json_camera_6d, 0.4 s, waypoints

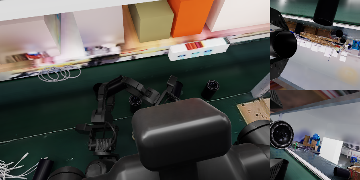R -59 -36 798, -85 -46 24, 10 30 95, 108. L -113 -7 799, 10 -82 56, -27 -57 -78, 60. Camera 863, 0 -53 -85
{"right": {"position": [-0.059, -0.036, 0.798], "rotation": [0.512, -0.833, 0.211, 0.104, 0.304, 0.947], "gripper": 0.108}, "left": {"position": [-0.113, -0.007, 0.799], "rotation": [-0.958, 0.073, 0.276, -0.268, -0.565, -0.780], "gripper": 0.060}}

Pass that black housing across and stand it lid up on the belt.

{"right": {"position": [-0.059, -0.035, 0.798], "rotation": [0.511, -0.833, 0.212, 0.103, 0.304, 0.947], "gripper": 0.108}, "left": {"position": [-0.092, -0.017, 0.799], "rotation": [-0.955, 0.071, 0.289, -0.278, -0.562, -0.779], "gripper": 0.019}}
